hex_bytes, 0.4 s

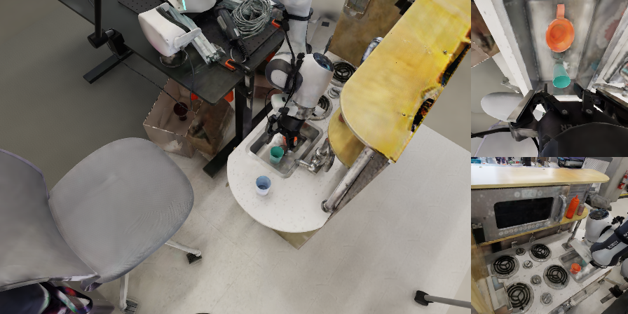R 147 913 503, -25 93 -25, 75 2 -66, 68. Camera 934, 0 89 45, 100 0 0

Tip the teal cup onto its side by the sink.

82180589380180480F3AC
